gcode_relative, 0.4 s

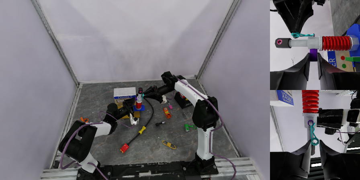R 390 -17 243, -12 88 -46, -99 -14 -1, 20. L 382 55 200, 50 -86 -4, -1 4 -100, 19. Camera -123 67 893, 65 -2 -76, -5 -100 -2

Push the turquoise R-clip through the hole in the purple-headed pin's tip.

T1 G91 G1 X0.2 Y0.9 Z1.2 A0.0 B0.0 C0.0 S0.0
T2 G91 G1 X0.0 Y0.0 Z0.0 A0.0 B0.0 C0.0 S0.0
